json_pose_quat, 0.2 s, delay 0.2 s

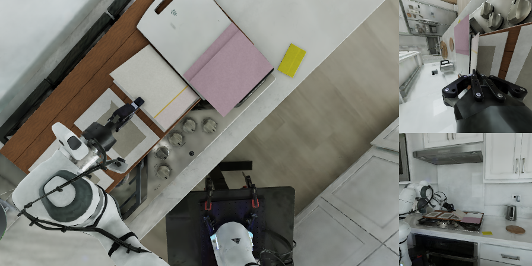R 612 295 132, 59 -66 -46, -31 35 -89, 2. Camera 620 157 759, -16 -4 -99, -5 -100 4
{"arm": {"position": [0.612, 0.295, 0.132], "rotation": [0.185, -0.302, 0.801, -0.483], "gripper": 0.002}}

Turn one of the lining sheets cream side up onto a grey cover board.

{"arm": {"position": [0.610, 0.295, 0.134], "rotation": [0.185, -0.302, 0.800, -0.484], "gripper": 0.000}}
